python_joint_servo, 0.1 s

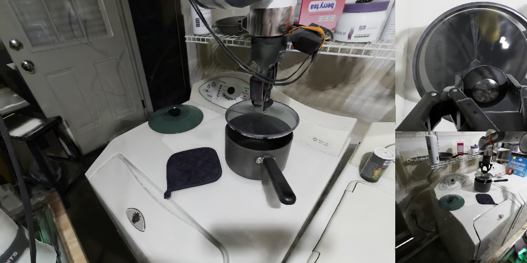R joints -9 20 -12 -90 5 111 -125, 629 -220 199, 2 0 -100, -97 -24 -2, 56. Camera 200 -460 449, 53 63 -57, 73 -68 -8
arm.servo_j([-0.153, 0.349, -0.216, -1.574, 0.079, 1.940, -2.189])
arm.gripper.move(0.056)

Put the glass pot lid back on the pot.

arm.servo_j([-0.145, 0.345, -0.216, -1.628, 0.071, 1.995, -2.181])
arm.gripper.move(0.015)
